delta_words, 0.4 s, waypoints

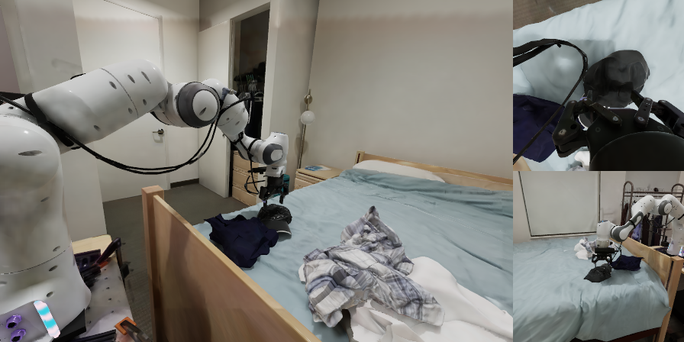R 109 408 915, 2 100 4, 87 -4 50, 88. Camera 487, 2 26 97, 100 -7 0

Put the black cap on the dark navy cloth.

R right 3 down 58 away 4 tipaway 1 ccw 4 tipright 1 close 1
